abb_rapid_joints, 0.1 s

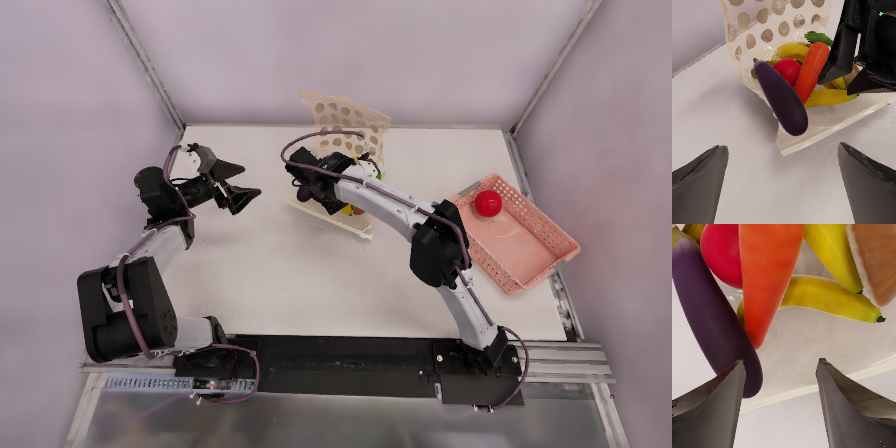R joints 50 131 122 -63 37 104, 392 46 114, 61 -21 -76, -72 -56 -42, 51. L joints 15 80 38 43 69 -1, 361 242 216, 60 -80 -1, -80 -60 1, 80. Camera -121 16 838, 50 2 -87, 2 -100 -1
T_ROB_R: MoveAbsJ [50.1,131.0,122.1,-63.5,36.9,103.6], vmax, fine, tool0;
T_ROB_R: g_MoveTo 51.0;
T_ROB_L: MoveAbsJ [14.9,80.2,37.8,42.5,68.5,-0.9], vmax, fine, tool0;
T_ROB_L: g_MoveTo 79.8;

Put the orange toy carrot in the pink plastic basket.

T_ROB_R: MoveAbsJ [47.8,131.5,115.9,-47.4,37.3,96.4], vmax, fine, tool0;
T_ROB_R: g_MoveTo 50.1;
T_ROB_L: g_MoveTo 80.0;
